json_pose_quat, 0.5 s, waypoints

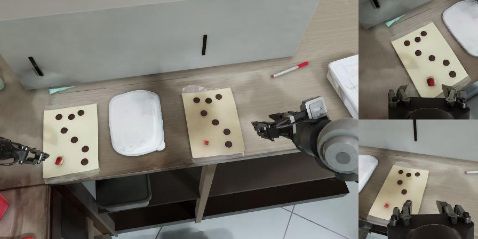R 497 -255 154, 62 17 -77, 26 -97 0, 53. L 520 349 110, 33 -21 -92, -49 -87 2, 72. Camera 118 27 916, 48 -8 -88, -16 -99 0
{"right": {"position": [0.497, -0.255, 0.154], "rotation": [0.045, -0.933, -0.121, -0.336], "gripper": 0.053}, "left": {"position": [0.520, 0.349, 0.110], "rotation": [0.061, 0.949, -0.244, 0.190], "gripper": 0.072}}

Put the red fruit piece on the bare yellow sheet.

{"left": {"position": [0.518, 0.385, 0.145], "rotation": [0.065, 0.932, -0.291, 0.206], "gripper": 0.089}}
